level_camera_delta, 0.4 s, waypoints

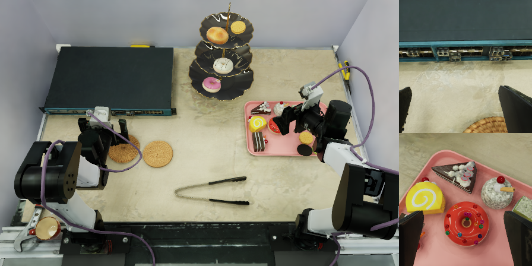R 297 845 524, -46 37 81, 88 3 48, 82. L -291 900 512, 0 23 97, 100 3 -1, 88. Camera 954, 1 88 47, 100 -1 0

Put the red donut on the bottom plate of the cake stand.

R503513492503498499501 L500500500500500500500
